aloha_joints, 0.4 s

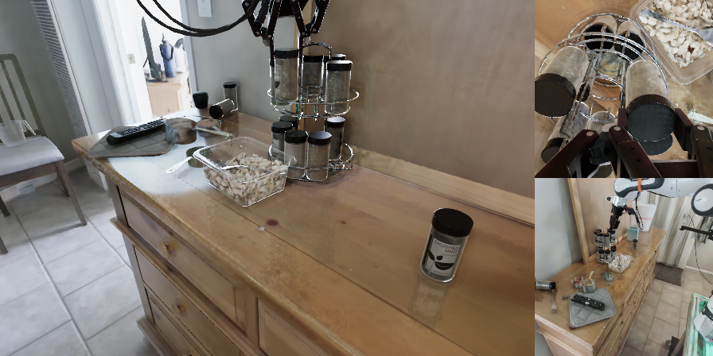R joints -23 26 10 -75 7 110 -63, 715 -149 251, 19 15 -97, -74 68 -4, 45. Camera 283 -586 332, 58 66 -48, 75 -66 -2
[-0.405, 0.451, 0.180, -1.312, 0.126, 1.914, -1.102, 0.51]

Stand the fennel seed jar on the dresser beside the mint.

[-0.407, 0.462, 0.180, -1.292, 0.128, 1.898, -1.102, 0.05]
